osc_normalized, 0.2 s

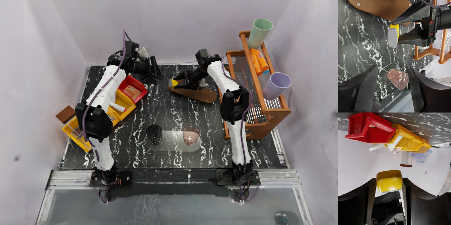R 451 -20 170, -3 73 -68, -98 -16 -13, 41. L 420 67 249, 38 -65 -66, -11 -74 66, 46. Camera -176 2 947, 50 2 -86, 0 -100 -2

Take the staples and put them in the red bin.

[0.007, -0.006, -0.031, -0.013, 0.016, -0.009, 1.00, -0.001, 0.004, 0.002, 0.002, -0.004, 0.002, -0.04]
